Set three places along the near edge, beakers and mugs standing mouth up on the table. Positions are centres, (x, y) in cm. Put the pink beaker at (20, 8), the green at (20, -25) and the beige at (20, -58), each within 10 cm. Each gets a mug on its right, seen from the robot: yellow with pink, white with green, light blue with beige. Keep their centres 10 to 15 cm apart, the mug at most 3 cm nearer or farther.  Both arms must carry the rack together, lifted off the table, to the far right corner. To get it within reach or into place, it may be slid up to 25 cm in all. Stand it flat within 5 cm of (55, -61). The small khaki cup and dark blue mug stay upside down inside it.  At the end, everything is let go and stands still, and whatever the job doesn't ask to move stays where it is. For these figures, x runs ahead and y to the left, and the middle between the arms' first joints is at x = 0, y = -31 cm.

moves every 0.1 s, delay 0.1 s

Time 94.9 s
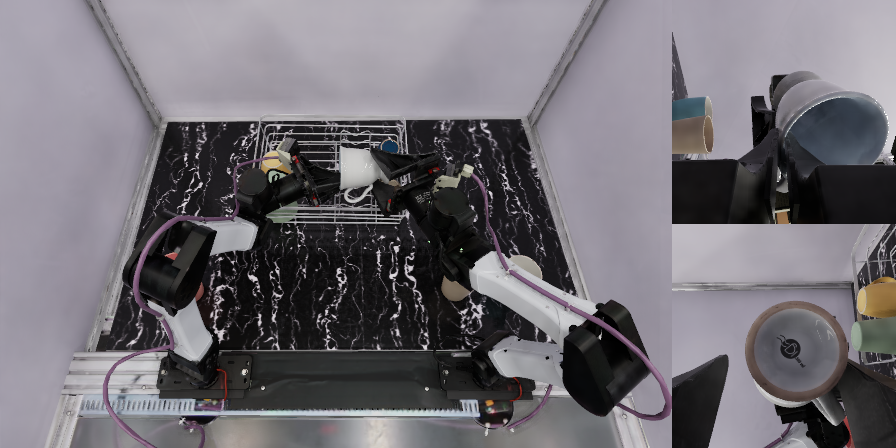C560 R518660379455499589499600501088 L504673382590485542484401500007

R531519512497505486500 L468507484500504511494
R523534524494506477500 L489509470501507519494
R515546534491505470500 L504507462503509523494
R515553542491505466460 L511514458503510526494
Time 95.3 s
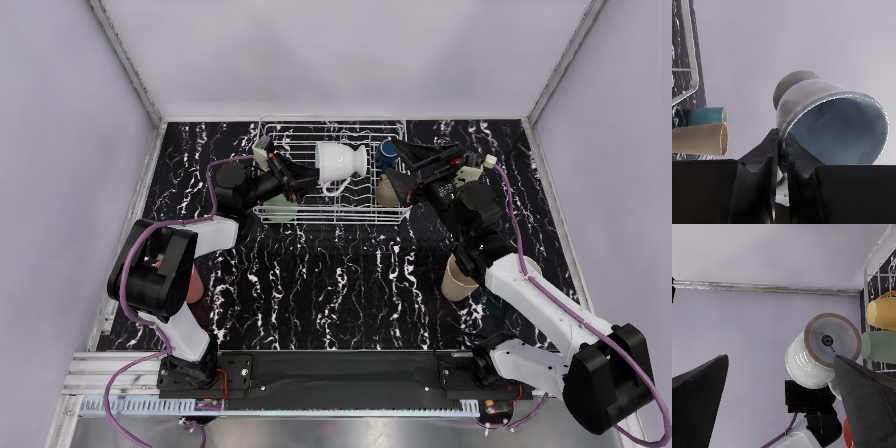C560 R526654381455495589502600506088 L494675385587496549494400503007

R518562546490505464460 L514522460501509528494
R519566545490505464460 L514527465500507529494
R519564543490504464471 L512526468501506529494
R520561542491504464477 L510522469502505528494
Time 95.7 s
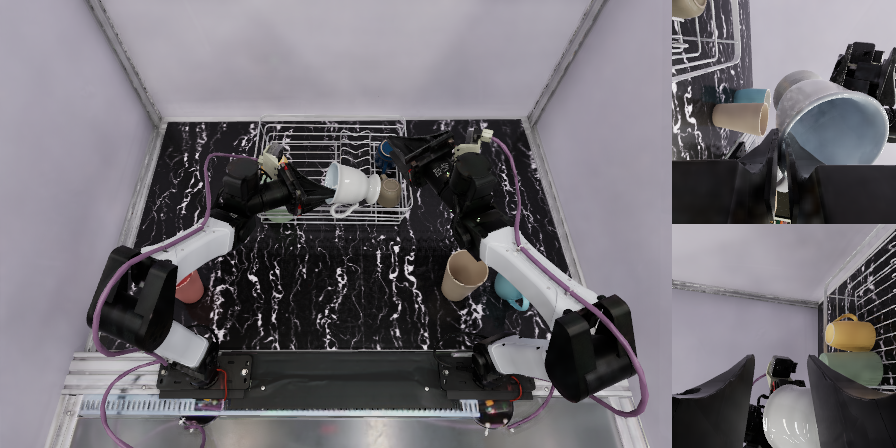C560 R528660393456507590526596505038 L498682375587521544522402503007

R522559542491504464489 L509519468502505527494
R524560541491505464500 L509516469502505526494
R525561541490505464500 L509514470503505525494
R526563540490505464500 L509512472503504524494
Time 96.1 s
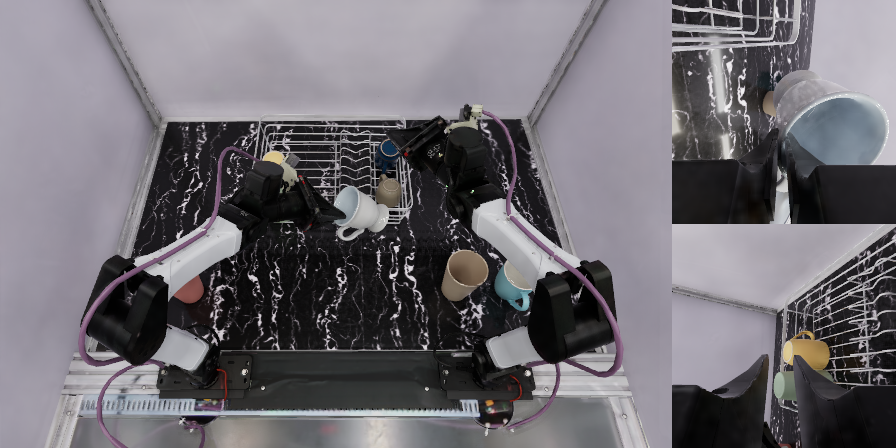C560 R529666406459517589549587506022 L502692368577548542551414504007

R529563539490506464500 L508511473503504523494
R531563539490506464500 L509511474502503523494
R533563538490507463500 L509512476502503523494
R535562539490508463500 L510516478501502524494
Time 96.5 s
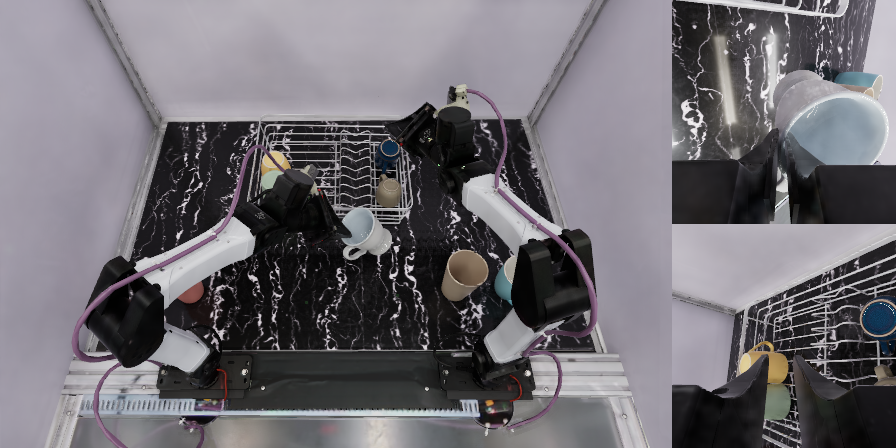C560 R530673418463527589568573507022 L505698360562566541573431500007

R536562538490508463500 L510521478499501524494
R538563537490508463500 L508523478498500525494
R539562534490508463500 L507521478498500524494
R537556523490508469500 L504513484498500516494
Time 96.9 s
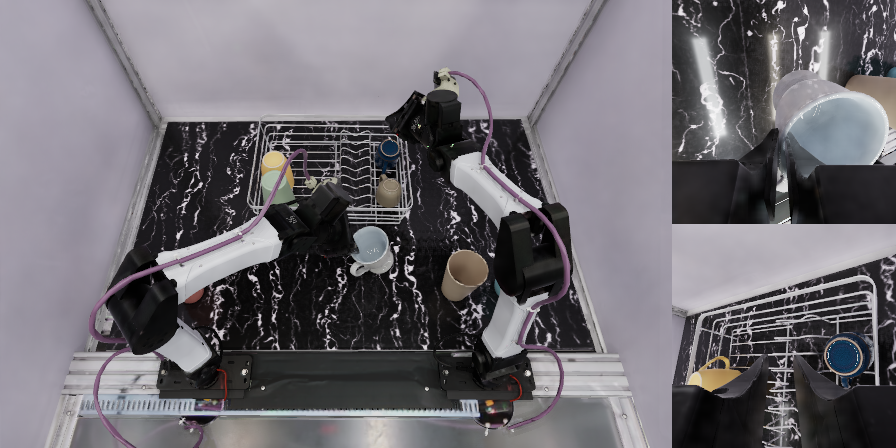C560 R532679430470534589584554507022 L509704353543580541589454497007

R537553519489508471500 L502512486498499516494
R536549517490508473500 L501512487498498516494
R534544515490508476500 L502510490498497513494
R534546513490508476500 L502512489498498512494
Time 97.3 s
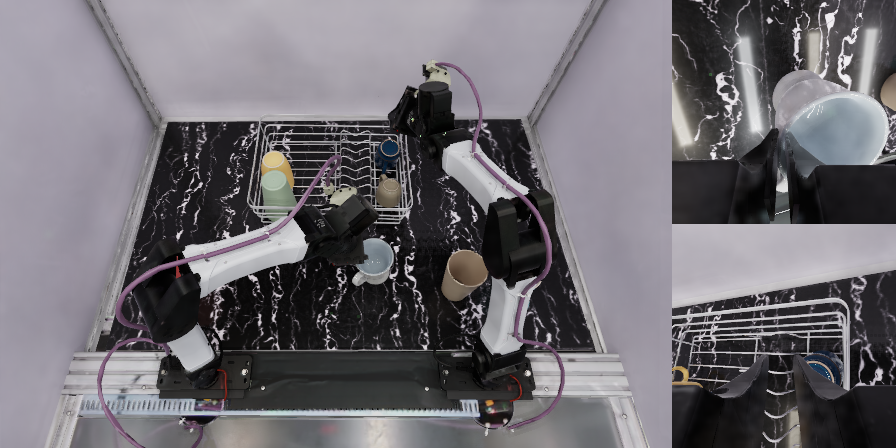C560 R534683438477538590592539507022 L511709350527587542596473495007

R533547509489508477500 L498512490497497511494
R532545509489508478500 L498510492497497511494
R532545507489508478500 L498508495497497507494
R532544506489508478500 L497507494497498503494
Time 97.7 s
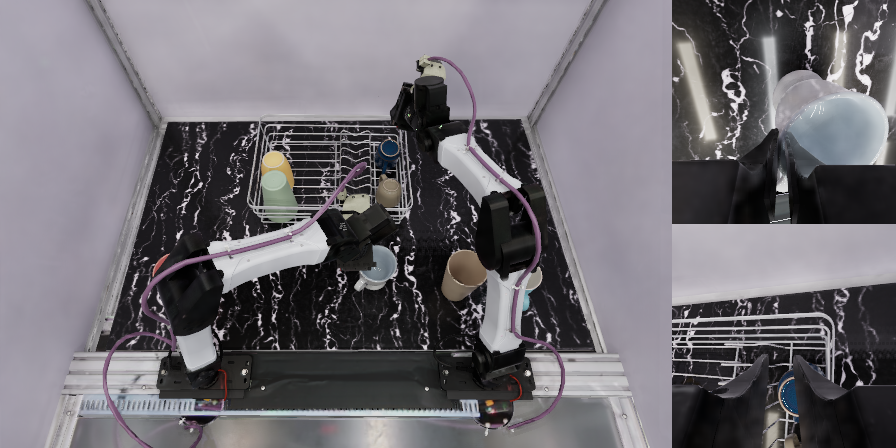C560 R536685442482540590596529507022 L512712349515589543599485495007

R531544504489508478500 L496507493496498501494
R530542502489508480500 L497505494497498499494
R530542501489508478500 L497506493496498499494
R529542501489508475500 L497508493496498499494
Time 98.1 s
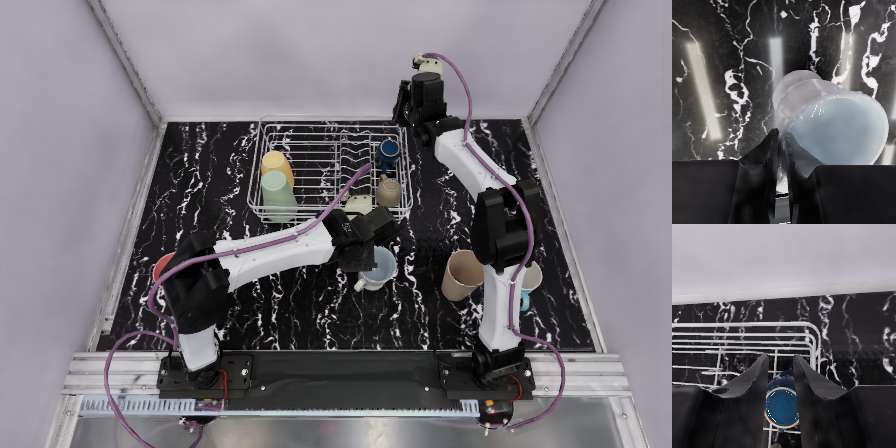C560 R538687445487541590598519505022 L512713349513589543599488495007

R527541500489508478500 L497507493496499499494
R524541496489507481500 L497508493496499499494
R522541493489507485500 L497508493496499499494
R522539493489507486500 L497508493496499499494
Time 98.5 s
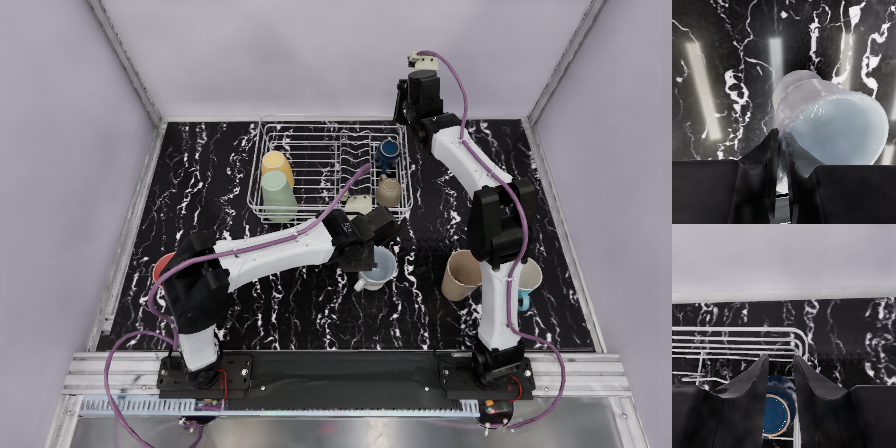C560 R540687447492542590599511504022 L512713349513589544599487496007

R521539493489507487500 L497508493496499499494
R521539493489506488500 L497508493496499499494
R518535493490506490500 L498506493496499499494
R515526494493505492500 L500502494497499499494
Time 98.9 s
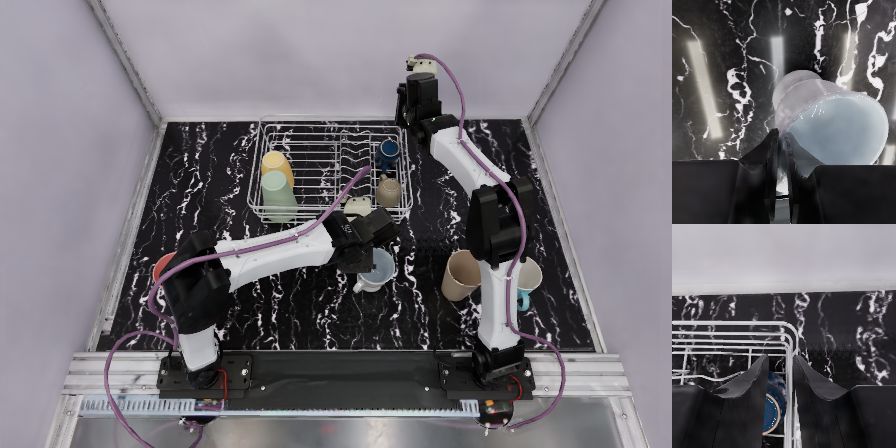C560 R542693447497548588600504501022 L510715348512590542599489496007

R511515495496504495500 L503499495498500498494
R507507497498502497500 L502498496
R504505498 L501498498
R501503498 L500498499
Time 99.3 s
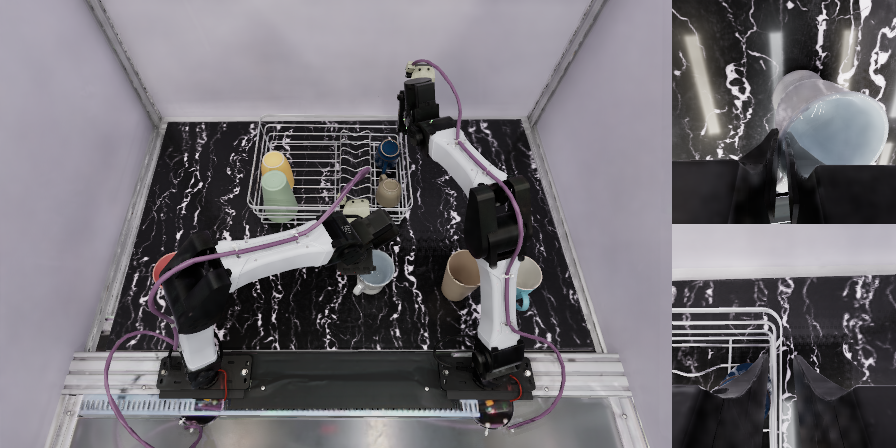C560 R545696446502550586600499498022 L511715348512590541599487497007

hold
hold
R500497501
R499496501
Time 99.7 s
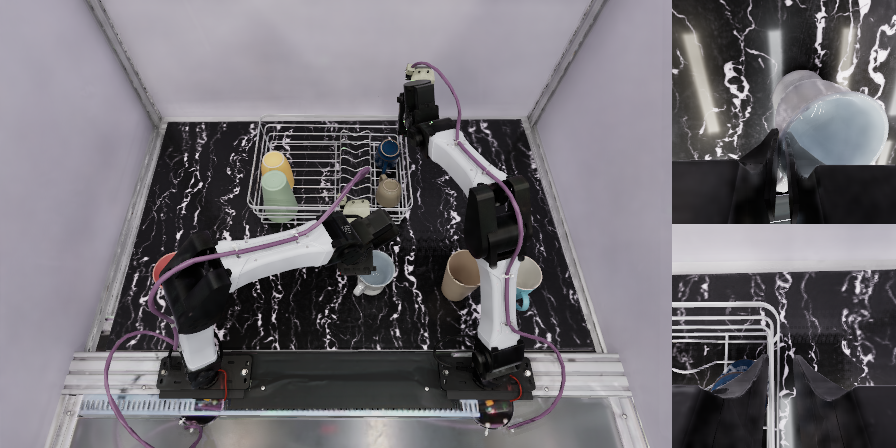C560 R545698445503552586600498498022 L511715347513590541599487497007

R500496501
R499497501
R499496501
R499496501
R500497501
R499497501 L500501500
R499497501 L500503500
R499497501 L500503500500500500518
R499497501 L500502501500500500518
R499497501 L501500501501500499516
R499497501
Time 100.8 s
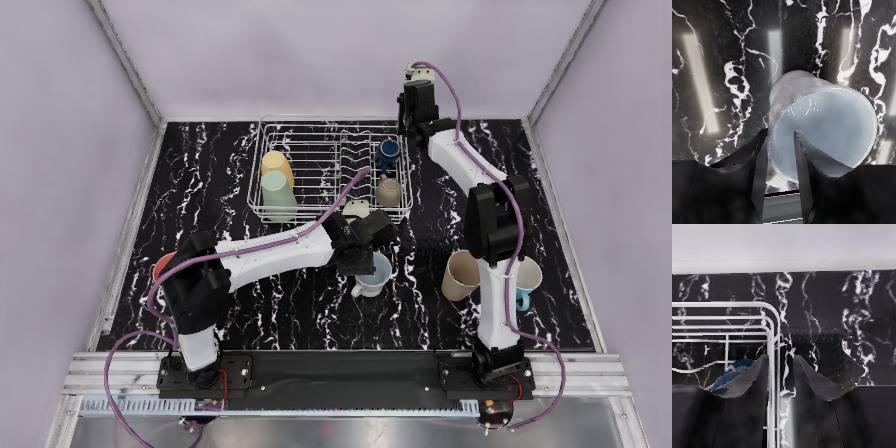C560 R545698445502552586600498498022 L511716347513590541599487497023

R500497501 L500504500
R500497501 L499506500
R500497501 L498507499
R499497501 L498506499
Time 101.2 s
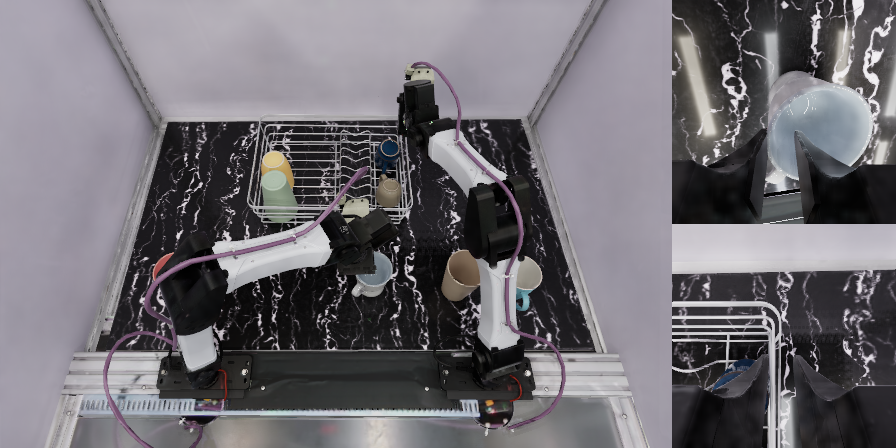C560 R545698445502552586600498499022 L511715347515590542599485497023

R500497501 L498506500
R500497501 L498493499
R500497501 L498481499
R500497501 L498460499
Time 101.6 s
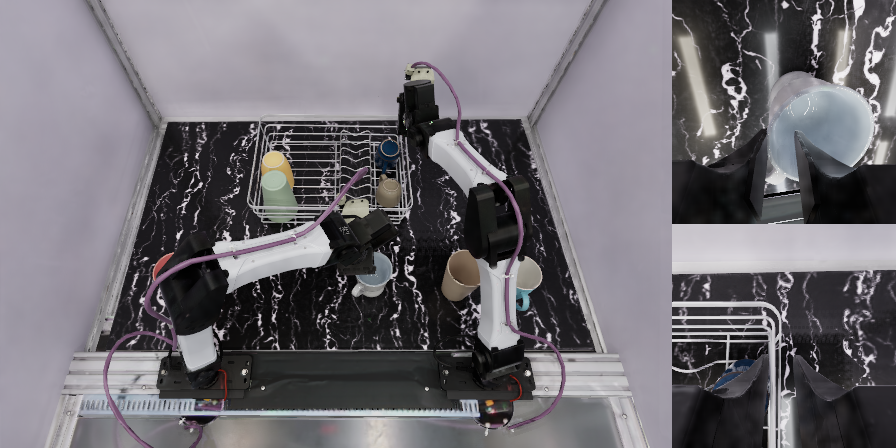C560 R545698445502552586600498499022 L511715347514590541599485497023

R500498501 L499440499
R500498500 L497441499
R499498500 L492454496498500503500
R500498500 L482473496498500507500
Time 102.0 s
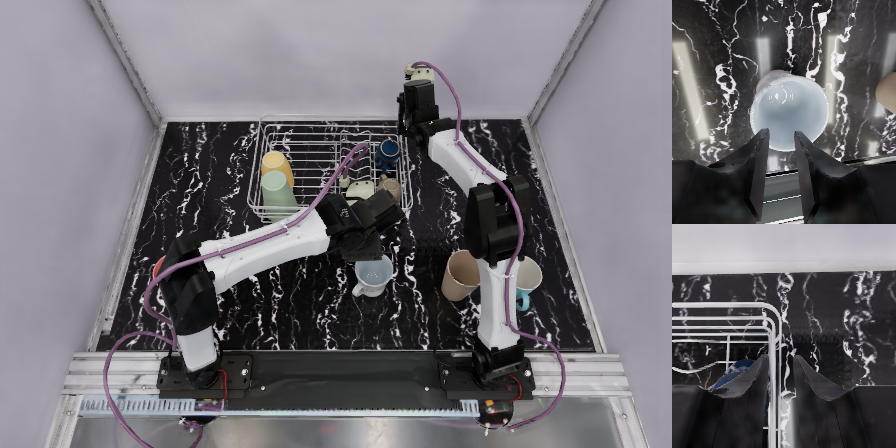C560 R545698445502551586600498499022 L515697349518588544598481497023

L479481498500500508500
L473482507503500507500
L467480516505499506500
L461475525508499505500
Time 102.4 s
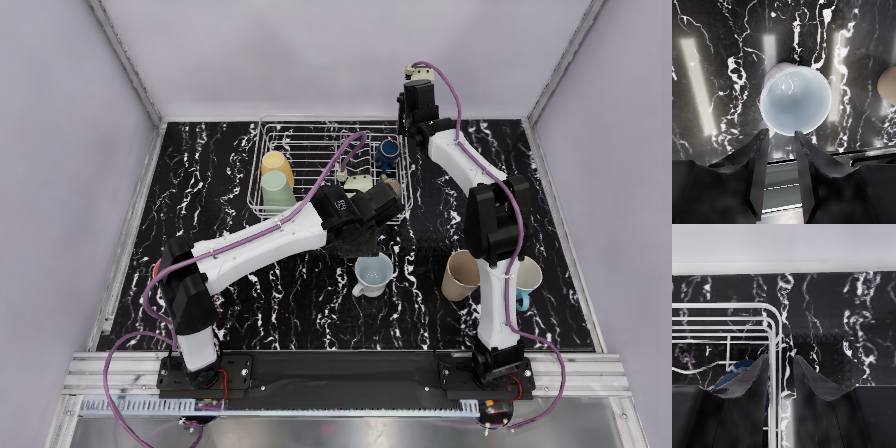C560 R545698445502551586600498499022 L511694348515589543599485497023

L457473529509499504500
L456476529509500505500
L457481527508501506500
L458487528508501507500
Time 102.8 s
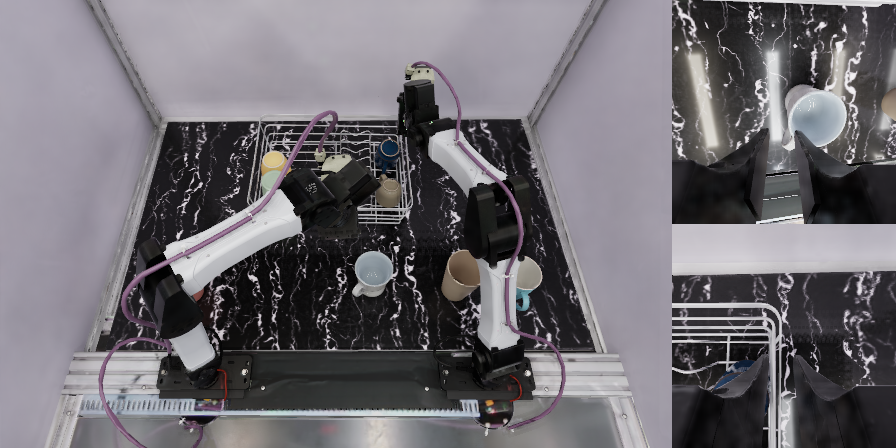C560 R545698445502551586600498499022 L501687357514586549599485498023

L459489529509501506500
L460492530509501506500
L461492531510501505500
L462493533511501504500
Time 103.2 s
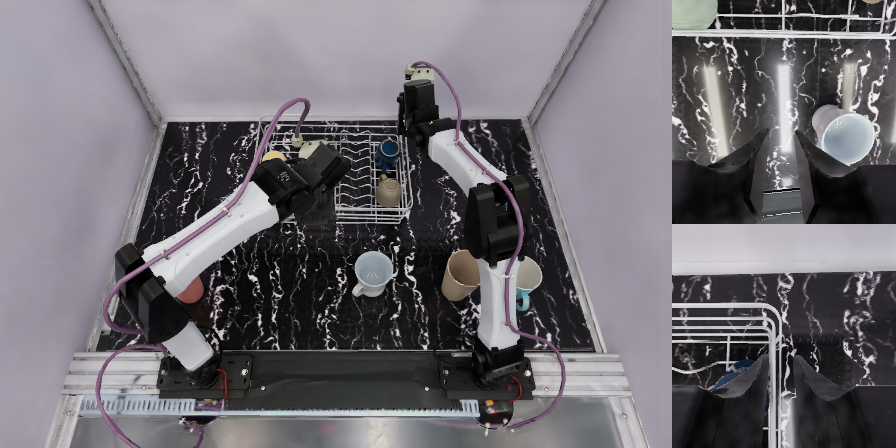C560 R545698445502551586600498499022 L489685365510583555599489498023

L463495533511502504500
L464494534511502504500
L466493534511502503500
L467493534510502503500
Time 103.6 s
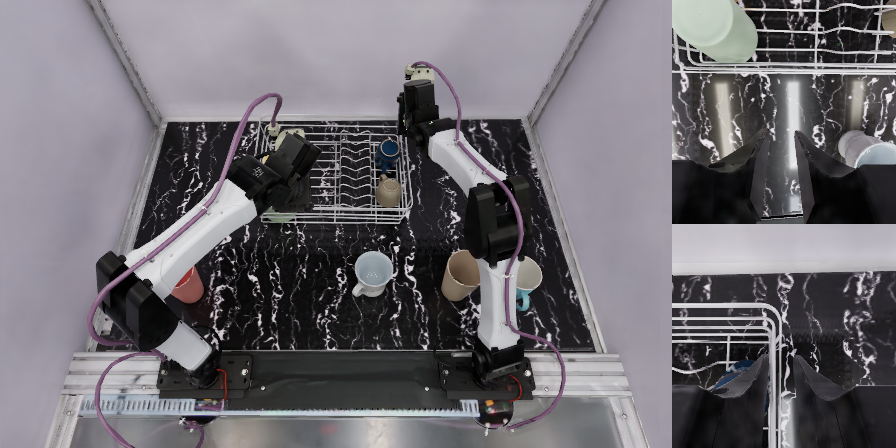C560 R545698445502551586600498499022 L477685374507579561600492499023

L468494533510503502500
L469493532510504502500
L470493532510504502500
L470492532510504501500
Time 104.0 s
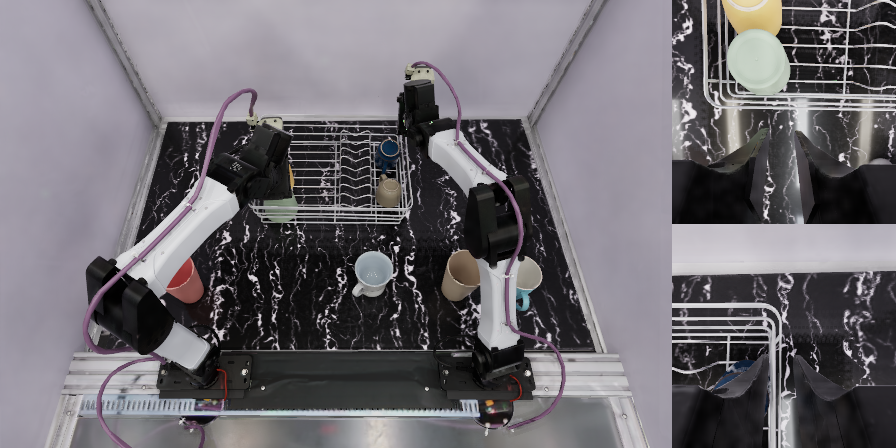C560 R545698445502551586600498499022 L465685383503574567600495500023

L471492533510504501500
L470493532510504501500
L471493532511505501500
L474499531511505502500
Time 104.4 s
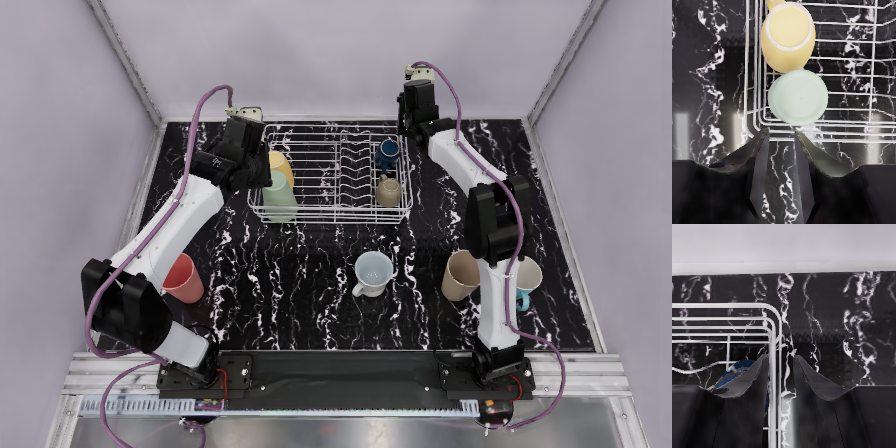C560 R545698445502551586600498499022 L453685393501569573600497501023

L476504530511505502500
L487502523509505501500
L492506519509504500500
L496508517509504500500
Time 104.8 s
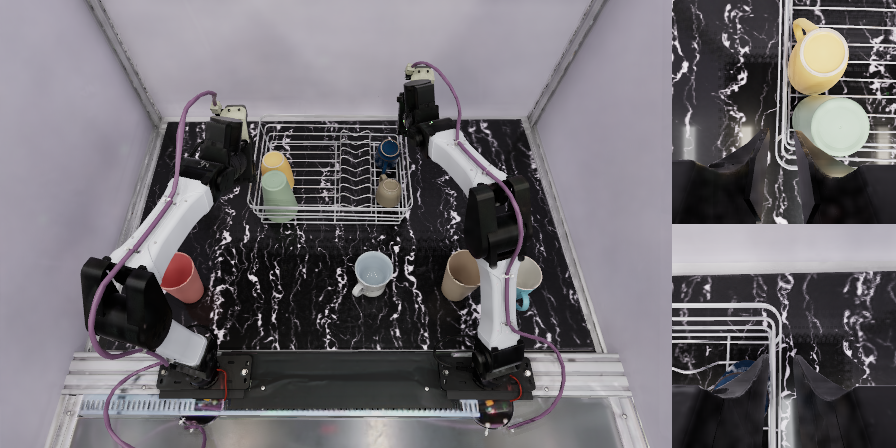C560 R545697445502551586600498499022 L446688398500564577600499500023

L497511513507503500500
L497508512508503500500
L500503512509502500500
L501504510508502500500
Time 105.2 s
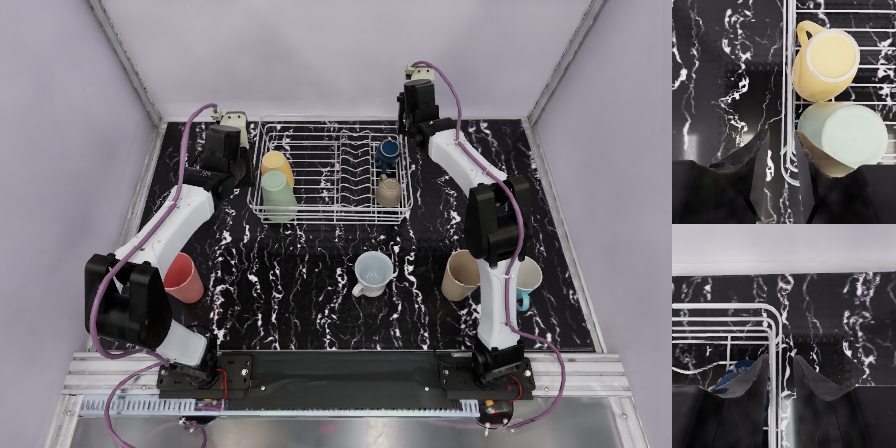C560 R545697445502551586600498499022 L445695400501562579600500499023

L501499509507502500500
L501496509507502500500
L501496508508502500500
L500500506507501500500
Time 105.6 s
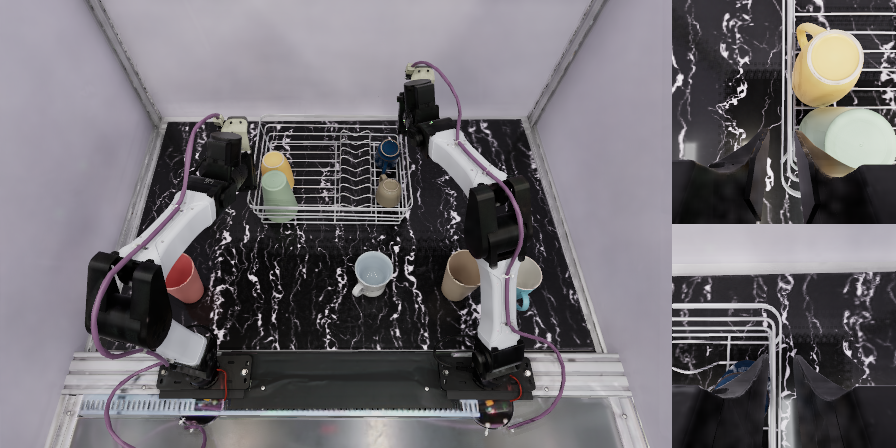C560 R545697445502551586600498499022 L445697401501559581600500499023

L500499505507501500500
L501495506508501501500
L501493507509501501500
L501491507508501501500
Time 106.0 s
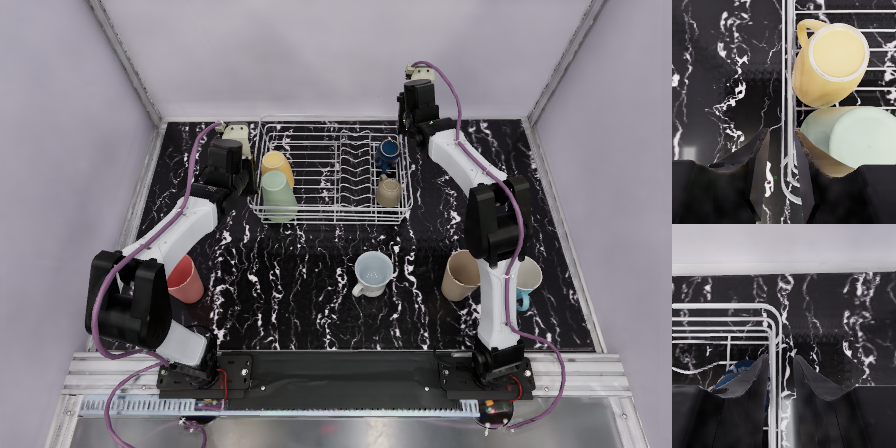C560 R545697445502551586600498499022 L444701401501557582600500498023

L499490506507500501500
L500488506506500501500
L500490505505500501500
L500491504504501501500
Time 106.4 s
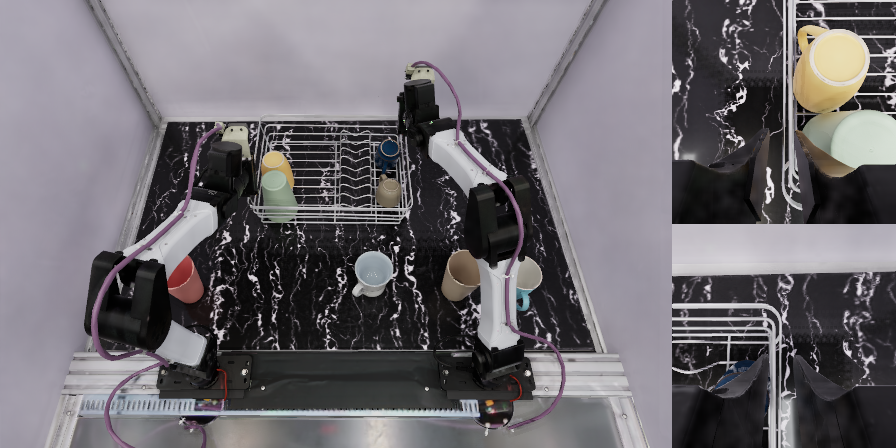C560 R545697445502551586600498499022 L444700401501554584600500499023

L500492503504501501500
L500493503503501501500
L500495502
L500497501
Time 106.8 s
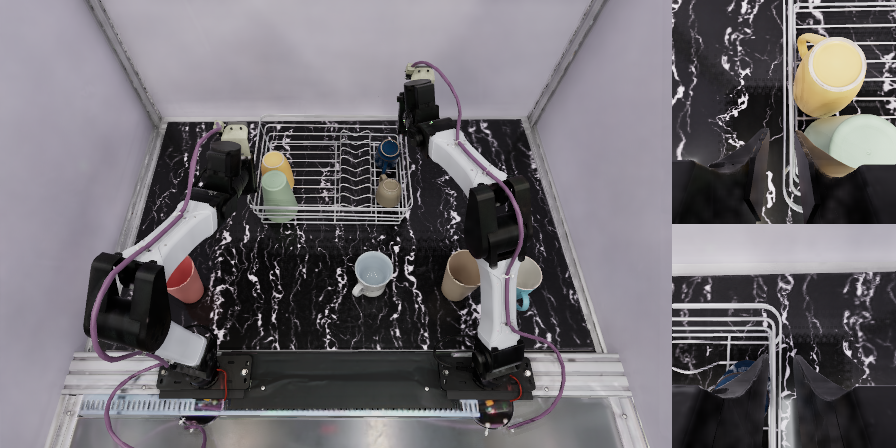C560 R545697445502551586600498499022 L444699402501552585600501498023

hold
hold
R499508500 L501507503
R499516500 L502515505
R499525501 L502524506
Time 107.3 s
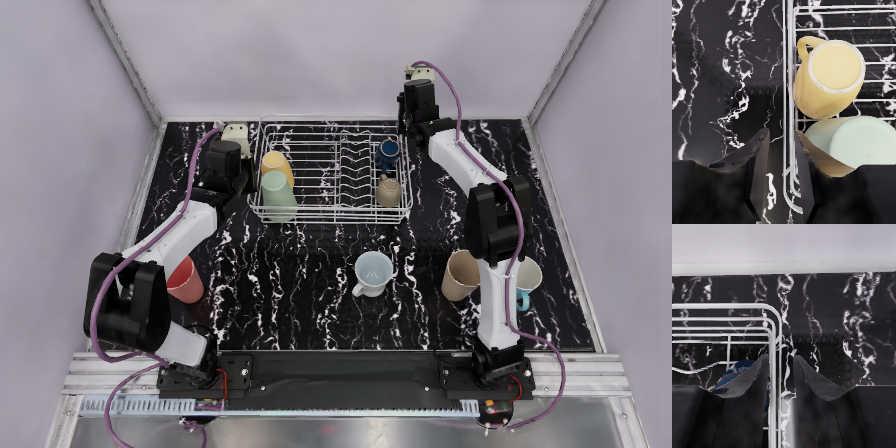C560 R545697445502550586600499499022 L444698403501550586600501498023

R500533500499501500500 L502533504
R500534500 L502536504
R499529501 L502530503
R499528501 L502523504
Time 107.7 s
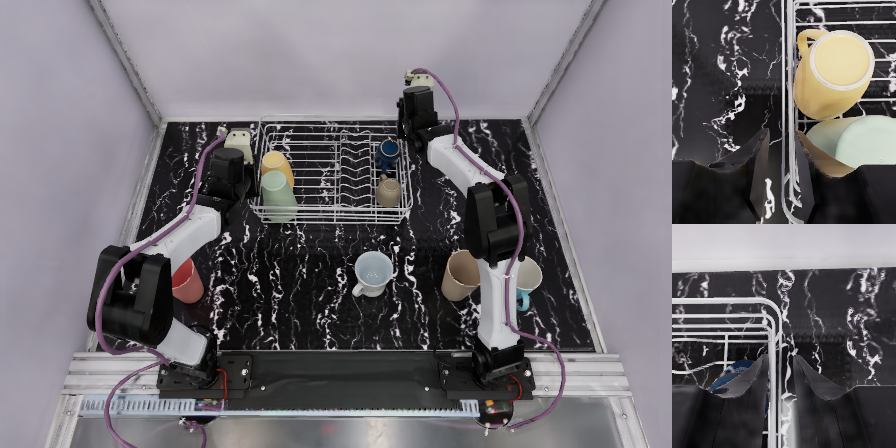C560 R545702445502550586600499499022 L445704403501551586600501498023

R500529501 L501519503
R500532500 L501520502
R500534500497501499500 L500522501
R500535499497501499500 L500522501
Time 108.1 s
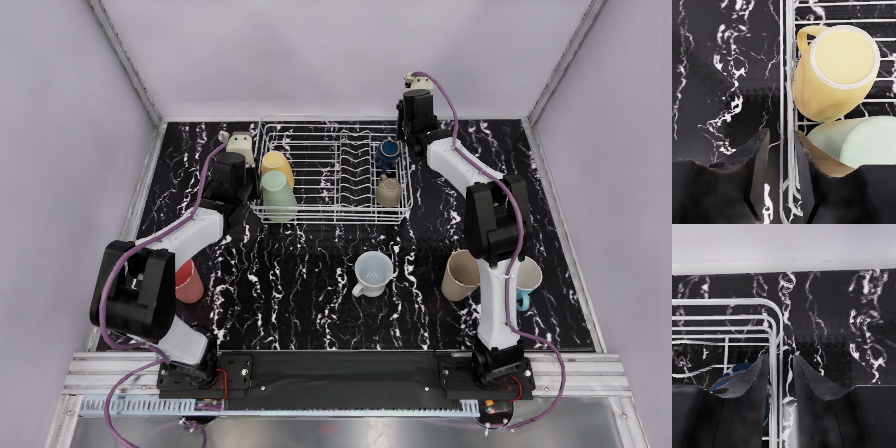C560 R545703446501548588600500498022 L445707404502550587600501498023

R500536499496501499500 L500522500
R501538499496501498500 L500522500
R500536499495501498500 L500519500
R501535499495501498500 L500517500497500500500
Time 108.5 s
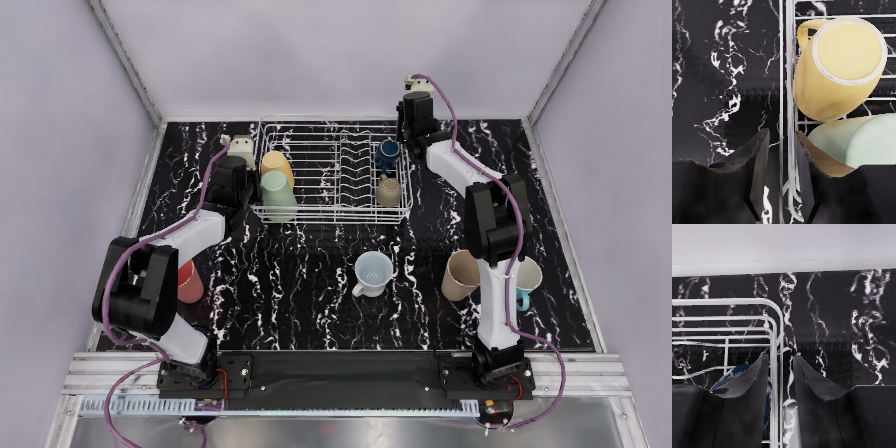C560 R545703446501547588600501498022 L445710404502549587600501498023

R501536498495501498500 L500514500497500500500
R501536498495501498500 L500514500497500500500
R501536498494501498500 L500514499496500500500
R501535498494501497500 L500515499496500500500
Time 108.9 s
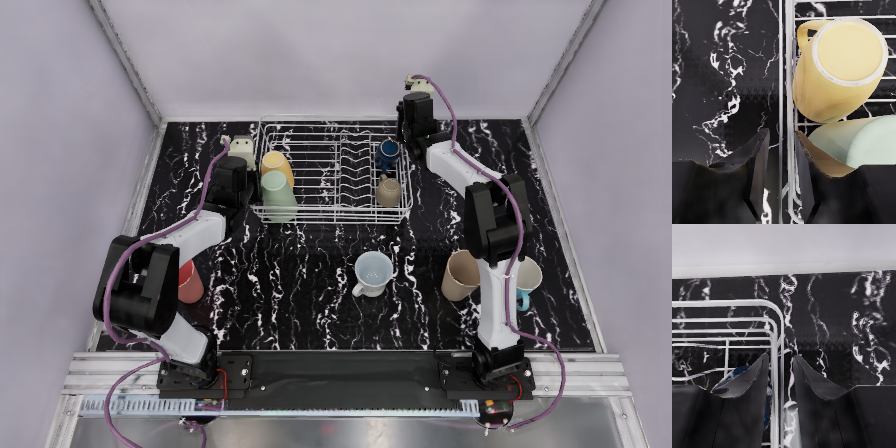C560 R544704446501546589600501498022 L445710404502549587600501498023

R501532497494500497500 L500514498496500500500
R501523497496500498500 L500509498
R500508498 L500504499
R499506497
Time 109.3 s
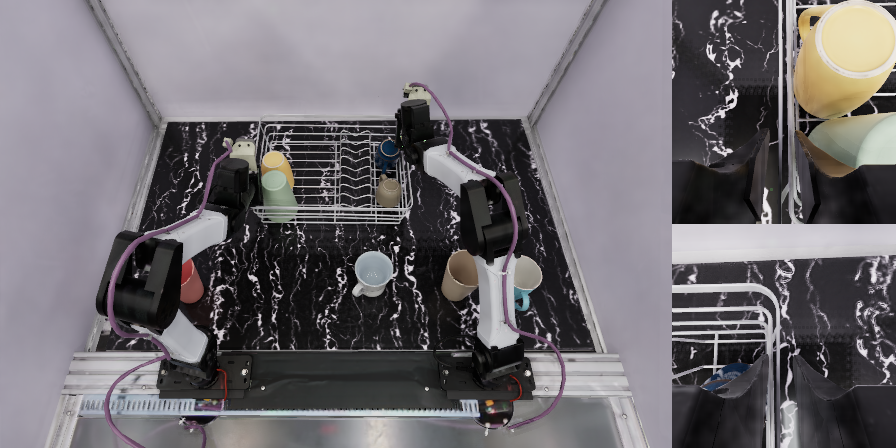C560 R545711446503549587600500497021 L445713404501551586600502498023

R499506497
R499506497
R499506497
R499505497
R499505497
R499505497
R499505497
R499505497
R499505497
R499505497
R499505497
R499505497
R500504498
R500504498
R500504498
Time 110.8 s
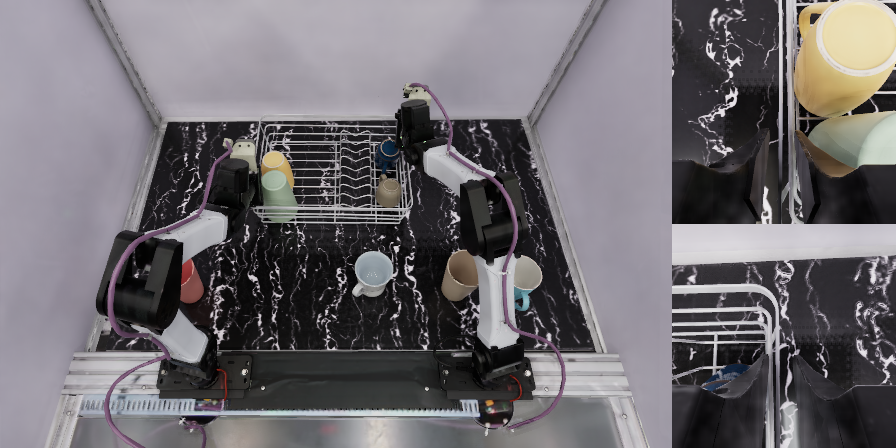C560 R545711446503549587600500497021 L445714404501552585600502498023

R500504498
R499502498 L500496500
R498500498 L500493500
R498500498498500499479 L500493500501500500476
R498500498498500499479 L501492501501500500476
R498497500500500500488 L500490502502499500486
R500492503 L497490503502499502491
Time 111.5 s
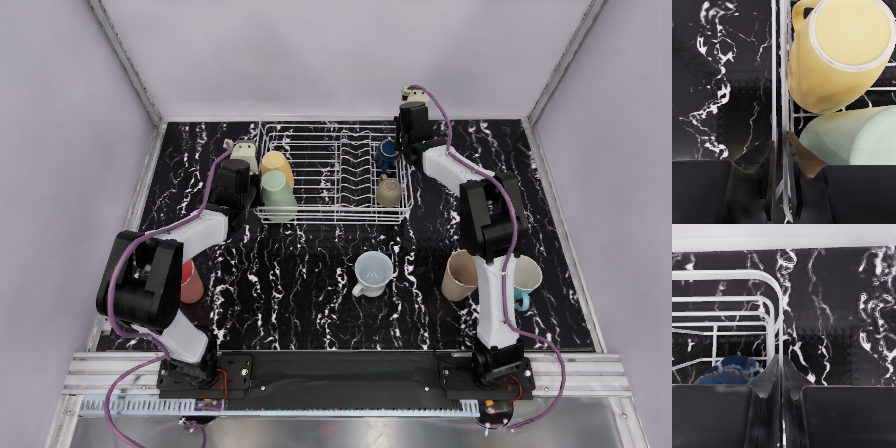C560 R545713445502552585600499498002 L446714403503553585600499497009

R499492503 L496490503502499502491
R500492503 L496490503502499503491
R499492503 L497490503502499503491
R499492503 L497490503502499503491
R499492503 L496491503502499503491
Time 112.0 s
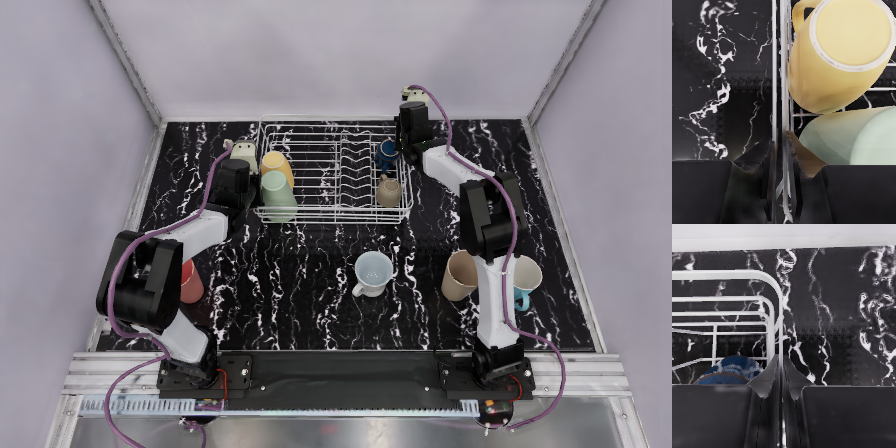C560 R545713445502552585600499498002 L446714403503554584600499497009

R499493503 L495491503503499502491
R500493503 L495491503503499502491
R500493503 L496492503503499502491
R500493503 L497492502503500502491
R499493503 L497492502503500502491
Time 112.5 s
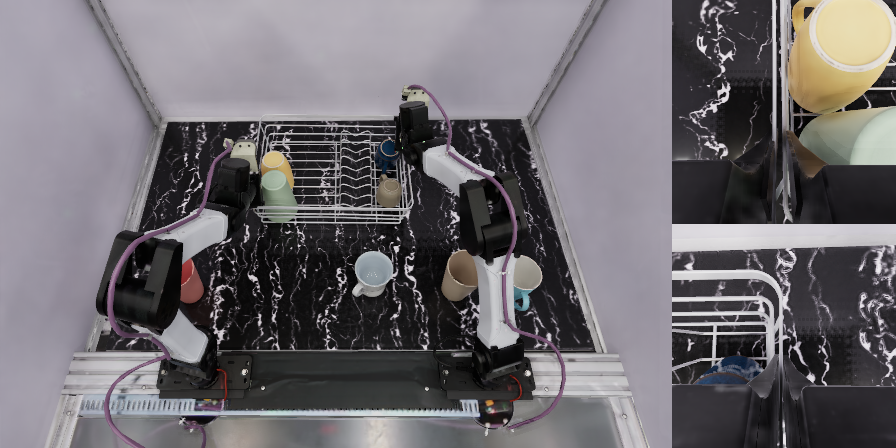C560 R545713445502552585600499498002 L446714403503554584600499497009

R500493503 L497492503503500502491
R500493503 L497493503503500502491
R500493503 L498493503503500502491
R500493503 L498493504503500502491
